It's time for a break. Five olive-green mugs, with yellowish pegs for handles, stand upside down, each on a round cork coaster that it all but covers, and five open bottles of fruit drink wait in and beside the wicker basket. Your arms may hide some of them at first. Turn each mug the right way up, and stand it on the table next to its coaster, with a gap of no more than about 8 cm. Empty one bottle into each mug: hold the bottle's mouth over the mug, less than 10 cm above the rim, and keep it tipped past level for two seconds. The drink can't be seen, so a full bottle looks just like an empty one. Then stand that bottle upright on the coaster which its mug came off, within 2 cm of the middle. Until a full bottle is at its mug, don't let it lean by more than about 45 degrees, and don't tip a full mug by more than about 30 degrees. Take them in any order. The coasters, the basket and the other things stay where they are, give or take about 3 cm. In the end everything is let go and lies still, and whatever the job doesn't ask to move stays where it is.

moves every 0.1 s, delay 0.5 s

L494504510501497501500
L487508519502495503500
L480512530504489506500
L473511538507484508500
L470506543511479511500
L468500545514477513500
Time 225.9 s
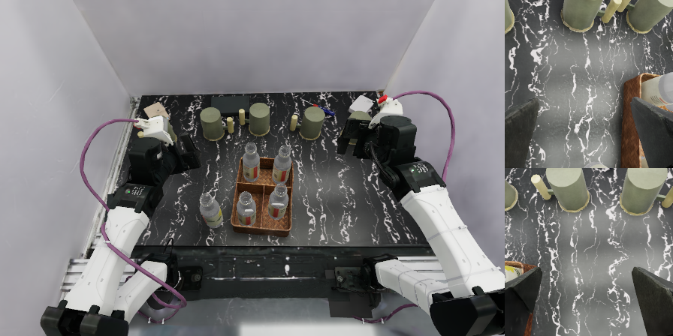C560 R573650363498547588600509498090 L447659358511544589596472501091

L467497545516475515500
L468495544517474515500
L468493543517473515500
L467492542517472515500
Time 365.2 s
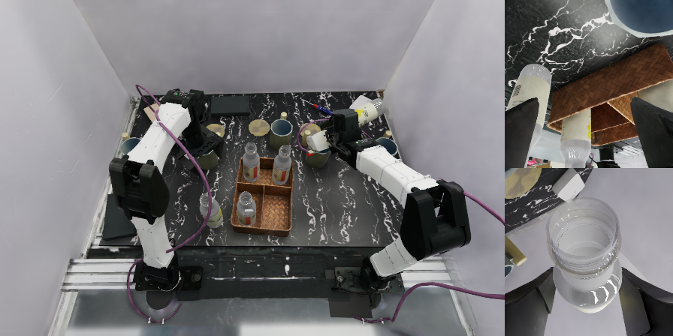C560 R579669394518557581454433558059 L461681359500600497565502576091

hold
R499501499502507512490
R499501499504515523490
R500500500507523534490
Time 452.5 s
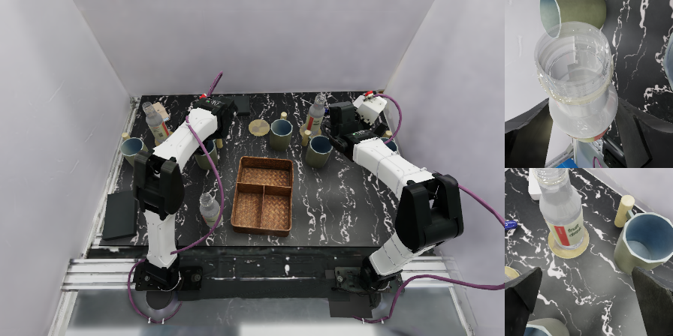C560 R590669388567535565570499428090 L436672373424557531563576514059

L502474544522515487490
L506474548524517486490
L512476552526518485490
L517477554528520484490
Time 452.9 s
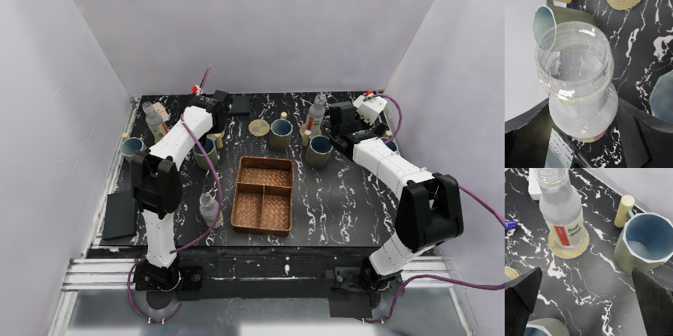C560 R590669388567535565570499428090 L434671382427556540568569526059

L523475556530520482490
L527472558532520480490
L533469557534519478490
L537467557536519477490
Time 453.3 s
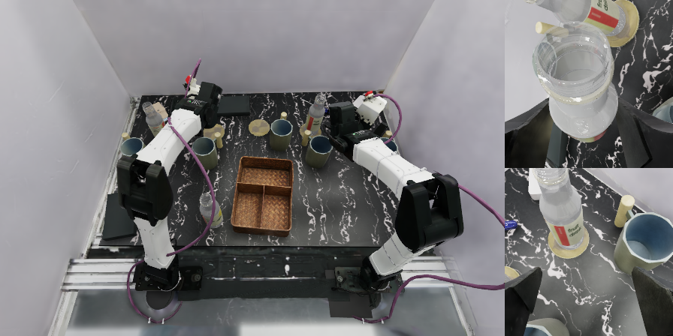C560 R590669388567535565570499428090 L432668390436554554575560528059

L543470554536518476490
L548472552535517475490
L550477548534516474490
L552481545531515475490
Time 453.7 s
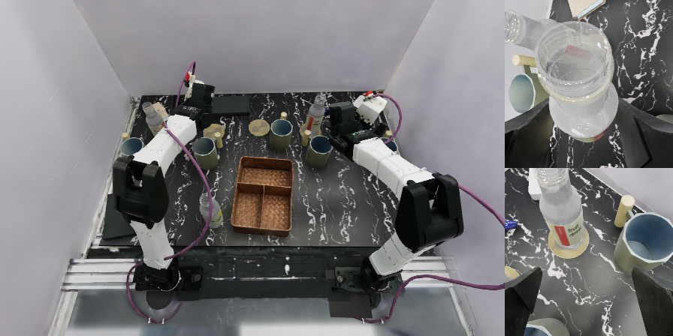C560 R590669388567535565570499428090 L435671401449552568584547527059

L546486539527513478490
L543492533522513481490
L539493527520512483490
L534490524520512485490
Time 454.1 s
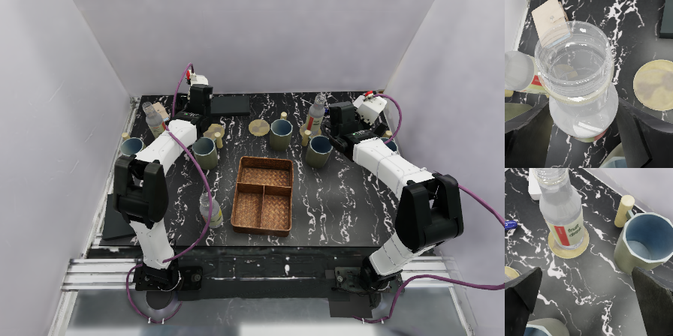C560 R590669388567535565570499428090 L442671409462545581592530527059

L532487524520511486490
L530482523519510487490
L528480522518510488490
L527479521518510489490
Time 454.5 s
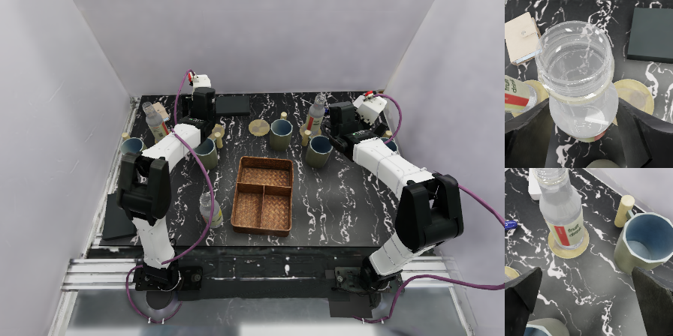C560 R590669388567535565570499428090 L448676414469541586595518526059

L525481520517510489490
L525483519516510490490
L525485519516510490490
L524482519516510490490
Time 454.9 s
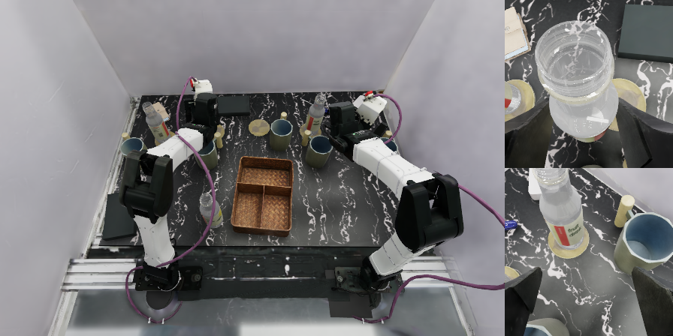C560 R590669388567535565570499428090 L449680415471540587596514526059

L524479519516509490490
L524477519515510490490
L524477518515509490490
L524477518515510491490
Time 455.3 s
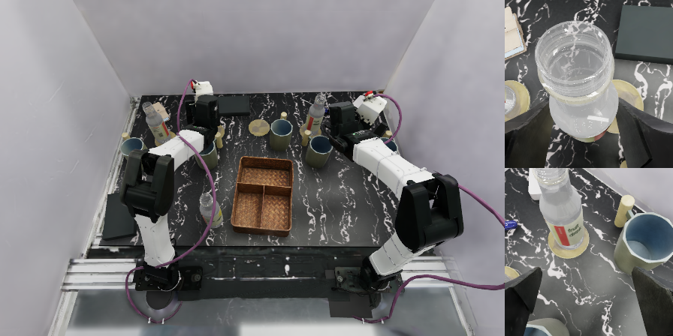C560 R590669388567535565570499428090 L450682415471539587596513526059

L524477518515509491490
L523477517514509491490
L520477515513508492490
L515478513512506493490
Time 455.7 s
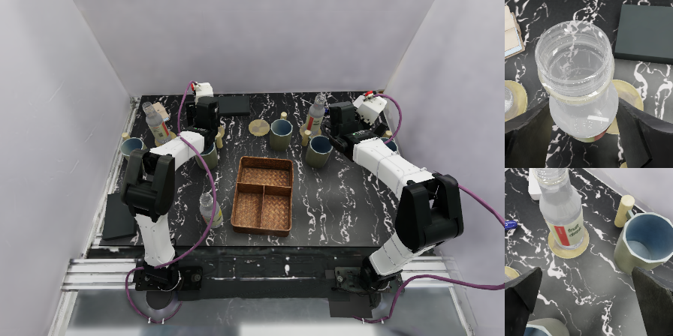C560 R590669388567535565570499428090 L450683415471538588596512526059

L510479512511504495490
L505482509509502497490
L502485507507501498490
L500489505505500499490
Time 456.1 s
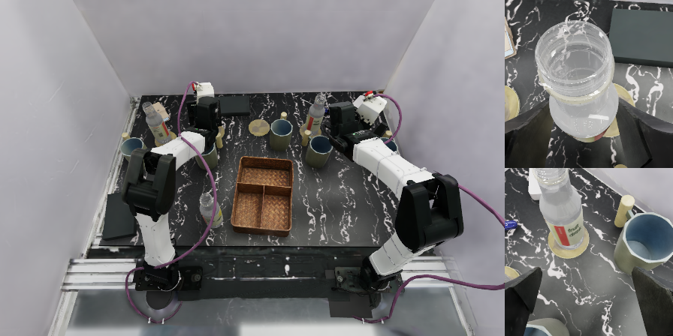C560 R590669388567535565570499428090 L453682417477537590597508522059

L499493503503499499490
L498496502
L498498501
L498499500
